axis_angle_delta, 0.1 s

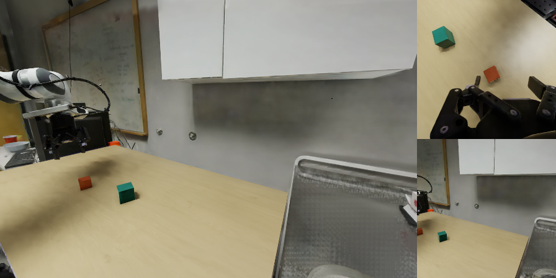R 442 173 134, -13 -44 -89, -72 66 -22, 88. Camera 197 -596 365, 84 48 -24, 50 -87 2

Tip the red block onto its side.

position: 1.8 -0.1 -2.5; rotation: -0.45 0.63 0.63 11.8
